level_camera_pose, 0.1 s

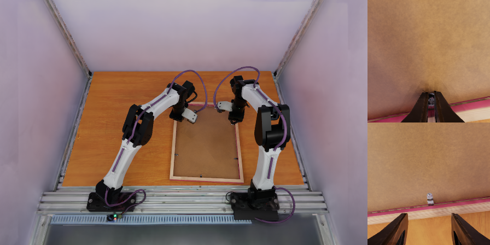R 257 899 551, 1 100 -1, 22 1 97, 40. L -16 943 575, 2 100 4, -36 5 -93, 7. Camera 967, 1 86 51, 100 -1 0
R564725388501600499522501597040 L496736394502600504464505407007

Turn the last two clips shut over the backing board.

R566726385501600497561502579042 L496737394502600504469505405000
